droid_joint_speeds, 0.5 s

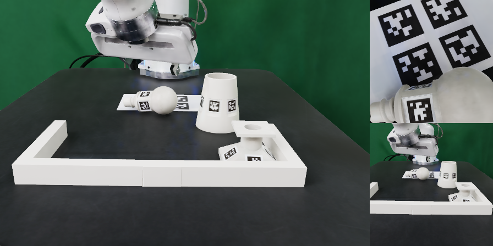R joints -6 17 -5 -137 11 119 50, 359 -46 103, -55 26 -80, 44 90 -1, 79. Camera 1082 -41 249, -93 8 -35, 8 100 3

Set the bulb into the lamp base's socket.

[-0.13, 0.06, -0.04, -0.02, 0.45, 0.02, 0.19, 0.01]
